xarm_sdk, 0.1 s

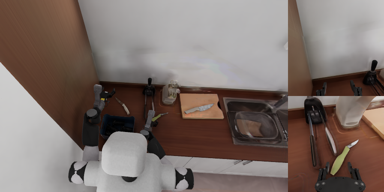R 470 -114 46, 76 -25 -60, -29 -96 2, 53. L 574 218 280, 96 -14 -24, -15 -99 1, 70. Camera -134 -42 1257, 56 0 -83, 5 -100 3
right.set_servo_cartesian([469.5, -113.9, 46.3, 178.5, -53.4, -15.9])
right.set_gripper_position(645)
left.set_servo_cartesian([573.8, 217.9, 280.5, 178.7, -76.1, -7.1])
left.set_gripper_position(850)

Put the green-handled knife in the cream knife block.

right.set_servo_cartesian([468.6, -110.8, 43.5, 180.2, -52.2, -18.3])
right.set_gripper_position(655)
